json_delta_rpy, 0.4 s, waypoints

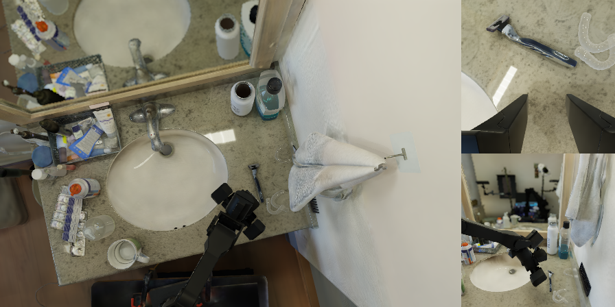R 279 -300 101, 22 -37 -90, -88 -48 -2, 30. Camera 358 -273 1400, 7 -2 -100, -24 -97 0

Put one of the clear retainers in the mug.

{"arm": {"position": {"x": -4.5, "y": -115.8, "z": -56.8}, "rotation": {"roll": 1.9, "pitch": 2.2, "yaw": -12.5}}}
